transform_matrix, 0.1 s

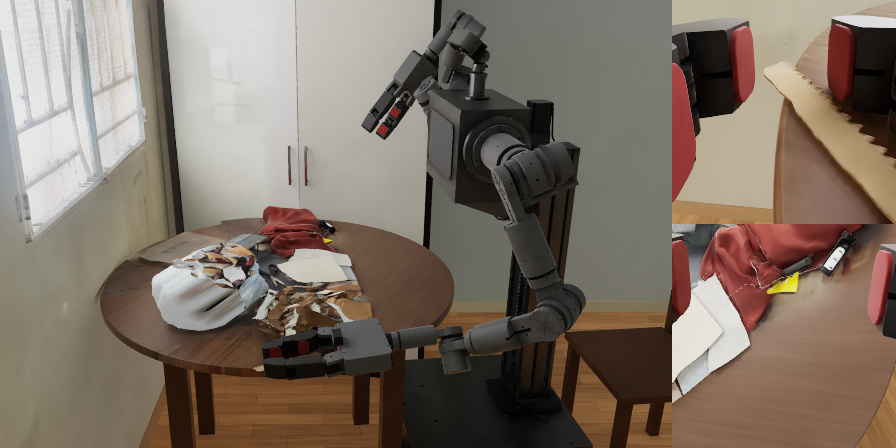R 190 -503 382, 58 0 -81, -52 -77 -37, 106. L 576 353 19, 100 4 -9, 3 -100 -5, 52. Camera 561 1777 880, -10 -93 -34, -99 10 0
right matrix: 0.628 -0.516 0.583 0.190 -0.638 -0.770 0.005 -0.503 0.446 -0.375 -0.813 0.382; gripper: 0.106
left matrix: 0.089 0.034 0.995 0.576 -0.043 -0.998 0.038 0.353 0.995 -0.047 -0.088 0.019; gripper: 0.052

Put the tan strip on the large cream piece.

right matrix: 0.628 -0.516 0.582 0.190 -0.638 -0.770 0.005 -0.503 0.446 -0.374 -0.813 0.382
left matrix: 0.089 0.033 0.995 0.576 -0.044 -0.998 0.037 0.353 0.995 -0.047 -0.088 0.019; gripper: 0.058
